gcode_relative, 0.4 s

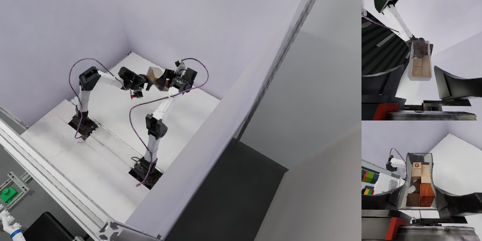R 398 -130 386, 13 97 -21, 74 -24 -62, 80. L 379 -35 333, -15 -97 18, 75 -23 -62, 91. Camera -210 -711 1301, 42 31 -85, 59 -81 0

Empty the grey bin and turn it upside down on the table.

T1 G91 G1 X0.0 Y0.0 Z0.0 A0.0 B0.0 C0.0 S75.8
T2 G91 G1 X10.7 Y-8.4 Z14.3 A0.1 B0.3 C0.1 S90.8
